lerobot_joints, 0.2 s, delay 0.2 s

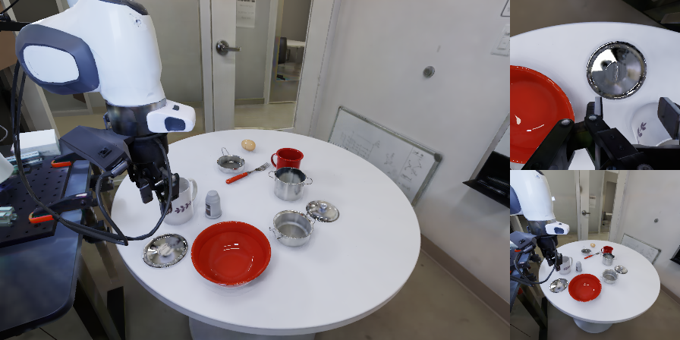R joints -26 16 -1 -160 0 177 -56, 327 -160 135, 0 0 -100, -49 87 0, 57. Camera 325 -593 469, 38 76 -52, 91 -41 6
{"j1.pos": -25.6, "j2.pos": 15.9, "j3.pos": -0.8, "j4.pos": -159.9, "j5.pos": 0.1, "j6.pos": 176.7, "j7.pos": -55.8, "grip.pos": 65}

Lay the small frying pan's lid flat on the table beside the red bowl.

{"j1.pos": -25.1, "j2.pos": 15.9, "j3.pos": -1.0, "j4.pos": -159.9, "j5.pos": 0.0, "j6.pos": 176.7, "j7.pos": -54.8, "grip.pos": 65}
